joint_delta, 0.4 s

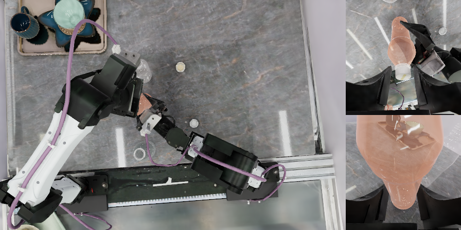R joints 59 119 32 85 15 -13, 278 62 76, 72 70 -3, 68 -69 23, 54. L joints -39 101 105 -79 1 -21, 255 79 218, 19 -18 -96, -31 -94 12, 45. Camera 171 -45 931, 6 0 -100, -8 -100 -1

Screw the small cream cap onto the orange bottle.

R492499495487512507459 L513440511498537494501
